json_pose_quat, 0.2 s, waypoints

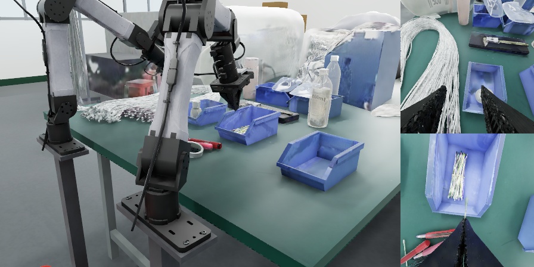R 416 -64 117, 33 -4 -94, 19 -98 11, 2. L 462 243 159, 80 6 -60, 9 -100 2, 57. Camera -289 -683 357, 63 70 -33, 74 -67 0
{"right": {"position": [0.416, -0.064, 0.117], "rotation": [0.039, 0.981, 0.103, 0.163], "gripper": 0.002}, "left": {"position": [0.462, 0.243, 0.159], "rotation": [0.010, -0.894, -0.045, -0.446], "gripper": 0.057}}

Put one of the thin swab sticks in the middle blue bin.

{"right": {"position": [0.449, -0.068, 0.089], "rotation": [0.045, 0.978, 0.042, 0.201], "gripper": 0.000}, "left": {"position": [0.463, 0.243, 0.159]}}
